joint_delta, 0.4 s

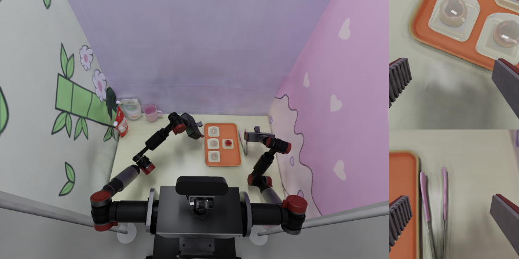R joints 139 -97 -79 -112 -13 124 -15, 470 -327 117, 57 -2 -82, -4 -100 0, 70. L joints -137 -107 135 -80 -31 91 7, 505 -13 82, 21 -48 -85, -92 -40 1, 70. Camera -119 31 1220, 49 -1 -87, 1 -100 2

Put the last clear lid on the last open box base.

R502496495504498500501500 L588590462342617489367501
